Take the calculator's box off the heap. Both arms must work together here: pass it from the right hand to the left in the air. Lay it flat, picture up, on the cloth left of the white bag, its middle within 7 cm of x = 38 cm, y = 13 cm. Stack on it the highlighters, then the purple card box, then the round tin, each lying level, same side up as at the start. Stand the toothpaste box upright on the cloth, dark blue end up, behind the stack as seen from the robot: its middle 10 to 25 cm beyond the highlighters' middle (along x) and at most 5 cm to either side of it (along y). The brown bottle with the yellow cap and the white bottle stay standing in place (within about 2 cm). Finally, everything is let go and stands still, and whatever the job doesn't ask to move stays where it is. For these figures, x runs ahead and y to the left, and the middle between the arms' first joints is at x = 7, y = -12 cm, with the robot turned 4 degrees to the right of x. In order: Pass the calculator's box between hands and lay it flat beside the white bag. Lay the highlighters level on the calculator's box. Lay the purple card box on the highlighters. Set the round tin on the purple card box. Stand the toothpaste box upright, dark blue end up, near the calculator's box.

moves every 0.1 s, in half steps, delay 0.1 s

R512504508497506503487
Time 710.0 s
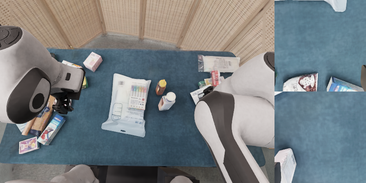C569 R563640281498600497490497401085e550552167 L440636296499600500490500401085e426553177

R524510516494512505487
R554524535486528511490
R580540553478542516500
R608562577470558522500
R626580594463568526500
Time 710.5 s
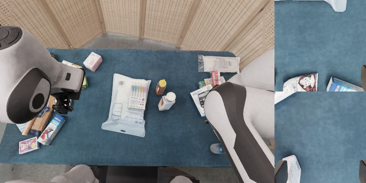C569 R570641284494600494478492403072e551550175 L440636296499600500490500401085e426553177

R635598606458574529500
R636610610455576530500
R635616608453576532500
R630618604450576533500
R626620603450574533500
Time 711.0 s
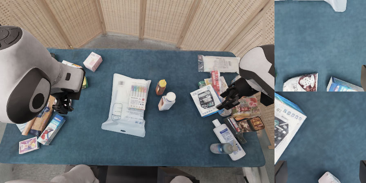C569 R594657299470594483442468425072e562547212 L440636296499600500490500401085e426553177

R622620602453572532500
R606612591458564529500
R591602580463556524500
R563574561471540519500
R542548546479528515500
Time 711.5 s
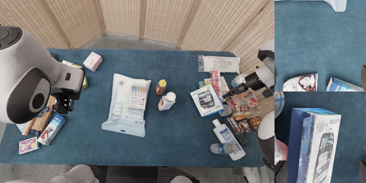C569 R614677312447582481426443464072e579563245 L440636296499600500490500401085e426553177

R520522531486516511500
R508504521489508507500
R500496513493506504500
R498494508494504505500
R496498505494504505500
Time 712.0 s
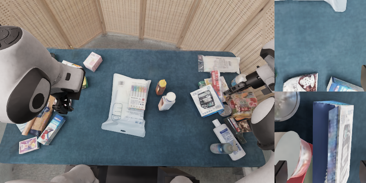C569 R618682317442579481425439473072e585572253 L440636296499600500490500401085e426553177

R495500503494504505500
R498502501497502503500
R501504502
R502504501
hold
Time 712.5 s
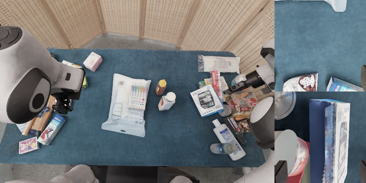C569 R617681317441578480426437475072e585572253 L440636296499600500490500401085e426553177

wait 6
R497500491
R496502484501500498500
R491508466502500494500
R487512446503502490500
R483516432507500485500
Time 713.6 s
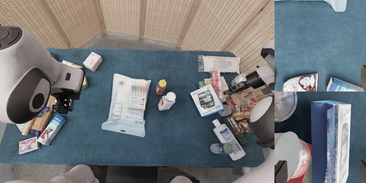C569 R618682316441578480426437476072e585572253 L440636296499600500490500401085e426553177

R478516420508498481500
R474516425507496483500
R470516433508494486500
R469522449508494488500
R468530459505492489500
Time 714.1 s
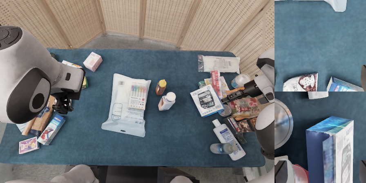C569 R616686307444581483422442478072e582566248 L440636296499600500490500401085e426553177

R468538467505492491500
R466542473504492493500
R470540476504492493500
R472536481506494495500
R479528487506494495500
